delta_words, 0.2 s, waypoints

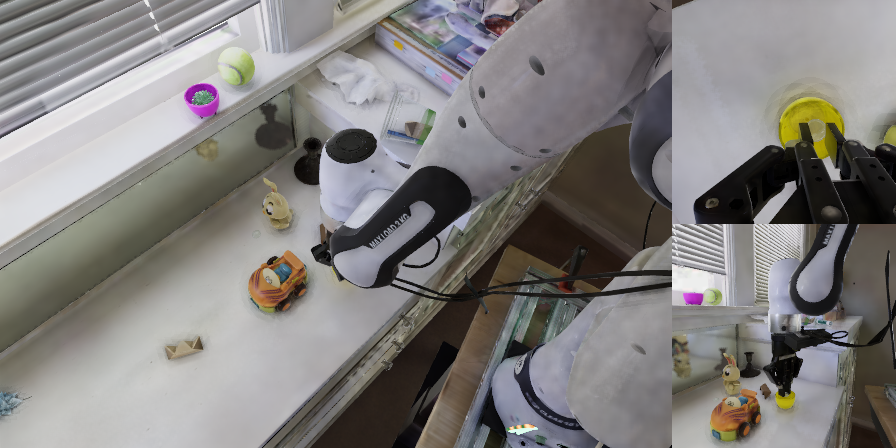R 26 779 382, 1 100 -1, -90 0 -43, 19. Camera 828, 1 86 52, 100 -1 0

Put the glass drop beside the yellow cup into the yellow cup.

R right 3 up 2 near 1 tipaway 0 close 19
